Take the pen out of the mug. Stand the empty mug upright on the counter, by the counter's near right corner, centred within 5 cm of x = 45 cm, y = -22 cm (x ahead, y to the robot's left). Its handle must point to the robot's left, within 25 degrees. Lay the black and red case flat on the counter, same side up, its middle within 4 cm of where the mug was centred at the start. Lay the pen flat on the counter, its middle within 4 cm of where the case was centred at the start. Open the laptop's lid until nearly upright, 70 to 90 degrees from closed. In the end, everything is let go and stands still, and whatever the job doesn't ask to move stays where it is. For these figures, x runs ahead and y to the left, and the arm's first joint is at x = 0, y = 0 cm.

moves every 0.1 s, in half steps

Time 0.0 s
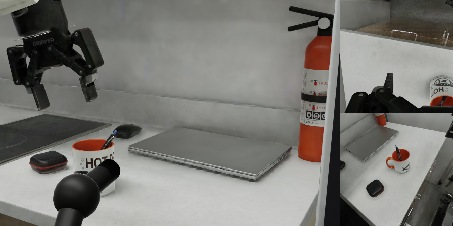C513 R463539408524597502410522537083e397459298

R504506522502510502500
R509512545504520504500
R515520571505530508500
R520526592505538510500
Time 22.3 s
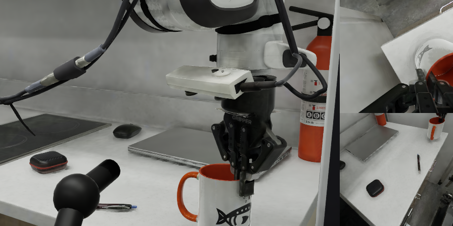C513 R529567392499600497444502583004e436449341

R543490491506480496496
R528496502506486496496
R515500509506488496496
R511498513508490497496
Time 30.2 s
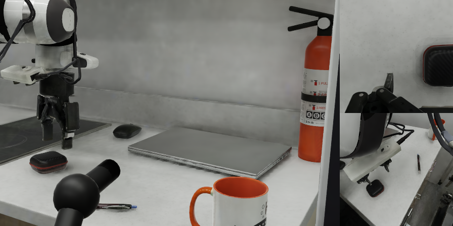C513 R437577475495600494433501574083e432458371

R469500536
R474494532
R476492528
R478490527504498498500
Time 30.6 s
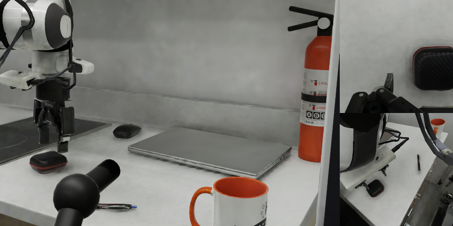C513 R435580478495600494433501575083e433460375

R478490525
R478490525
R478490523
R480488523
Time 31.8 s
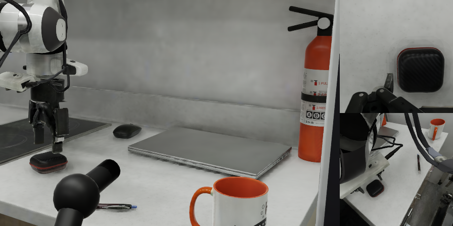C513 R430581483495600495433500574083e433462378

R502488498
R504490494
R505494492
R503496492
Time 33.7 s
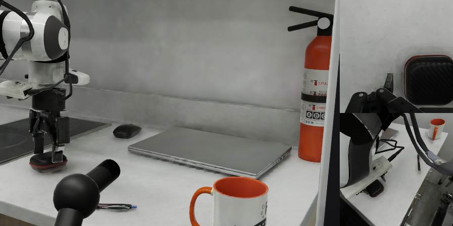C513 R431586480493599490432502573083e433463380

R498542524501498508500
R499546520499498508500
R499546518500498506460
R499544518500498506460
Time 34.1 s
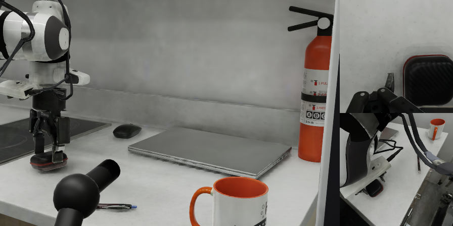C513 R430585481493599491432502573076e433464380

R499546516500498506460
R501552508497500508460
R502554504497500508460
R502554504497500508460
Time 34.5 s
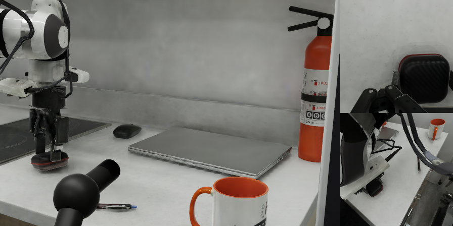C513 R430585482493599492432501573068e433464380

R502554504497500508460
R502554504497500508490
R502554504497500508490
R502554504497500508490
R502554504497500508490
R504526502497500508490
R506498498497502508490
R527490480497512508490
R547484459498520506460
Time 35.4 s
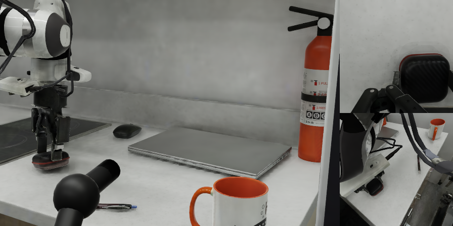C513 R432584481492599491434501575065e434463379

R556482450498524506460
R562482438500530504460
R563486432500534504490
R561490430502536504490
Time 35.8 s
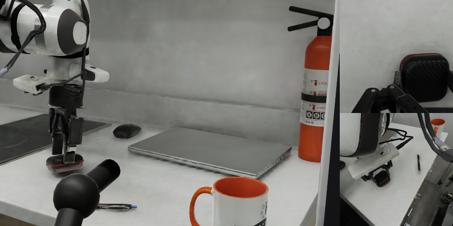C513 R442582472490599491444502583064e435460374

R563494430504536502490
R565498432504538502490
R563500434504538502460
R563502436504538502460
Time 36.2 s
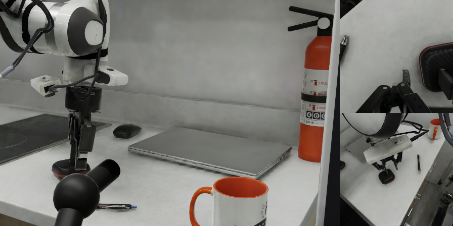C513 R453582462488599492460502591040e435456367

R558506442504534500460
R500500500500500500463
R500500500500500500472
R489498513500496500480
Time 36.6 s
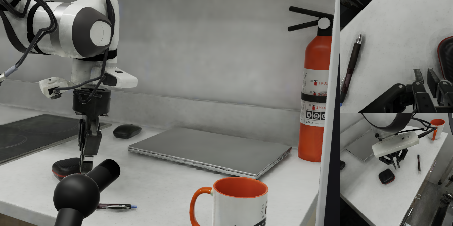C513 R457582457488599493465503594006e434455364

R499500508500500500489
R504500506
R504500506
R504500506
R504478506
R503456508
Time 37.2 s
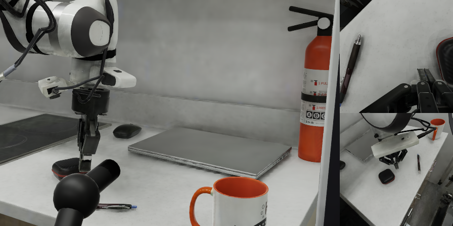C513 R457581458488599493465503594000e434454364

R488442525504488494540
R473436542509478491540
R462462551509470487540
R458488551509468487540
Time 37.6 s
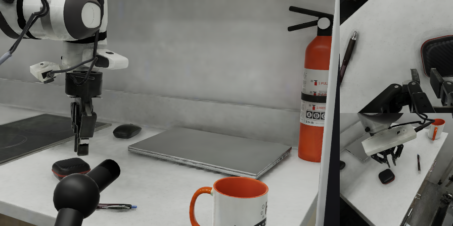C513 R453574463493600496458501591023e432453362

R465508546507470488540
R477518542507476492540
R485526537506482494540
R491530535504486496539
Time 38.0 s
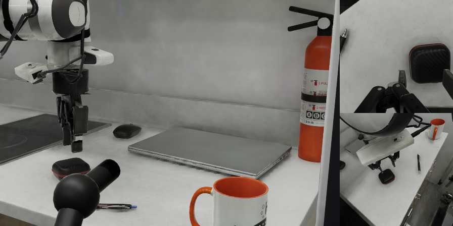C513 R449574466498600497450501586057e430453363

R494532532504486496531
R494532532504488498522
R494530532504488498514
R492528532504490498506
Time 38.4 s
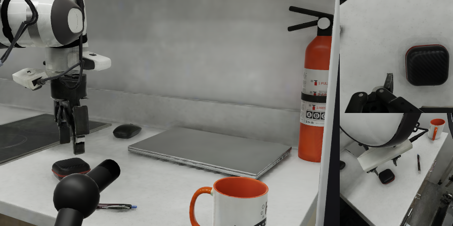C513 R448577468499600498447501585083e431454365

R492526532504490498500
R494522528504492498500
R496518526504492500500
R498514522502494500500
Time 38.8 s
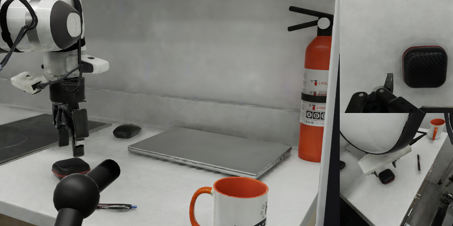C513 R447578469500600499445501584083e431455366

R498512522
R498512522
R498512522
R499512520
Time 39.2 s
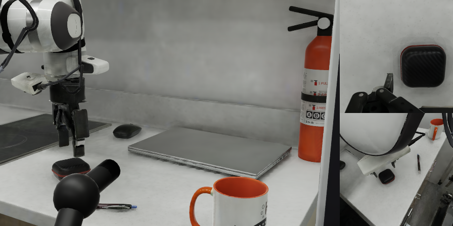C513 R447579470500600499445501583083e431455367

R499508514
R499504508
hold
hold
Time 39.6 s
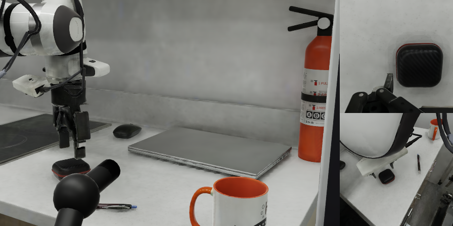C513 R447580472500600499443500582083e432456369

R500496498
R500498496
R500498496
R500498496
R500498496
R500498496
R500498496
R500498496
R499518490
R497538486
R497554486502498500500
R499564490
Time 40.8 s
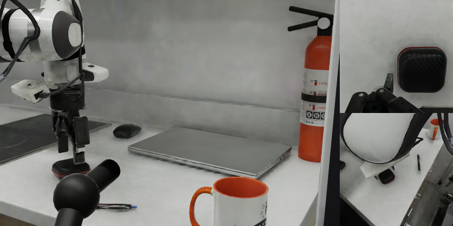C513 R447584470500600500442500582083e433457369

R500558496
R502548500
R504534502
R504524502
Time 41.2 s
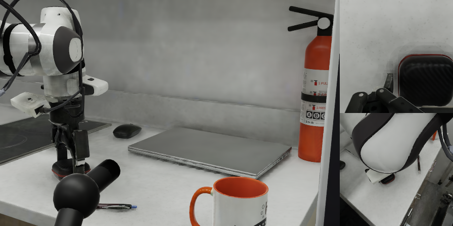C513 R446590470499600500442500581083e434458372

R504516502500504500460
R504512502500504500460
R504510502500504500460
R504510502500504500460
